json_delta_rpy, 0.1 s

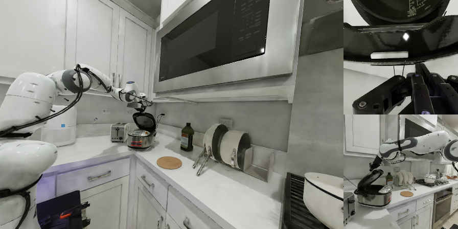R 686 404 339, 55 38 -74, -58 82 -1, 0. Camera 136 -618 381, 69 72 -3, 72 -69 7

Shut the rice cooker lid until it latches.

{"arm": {"position": {"x": -6.5, "y": -5.4, "z": -11.9}, "rotation": {"roll": -0.2, "pitch": 0.1, "yaw": 0.0}, "grip": 0.00}}
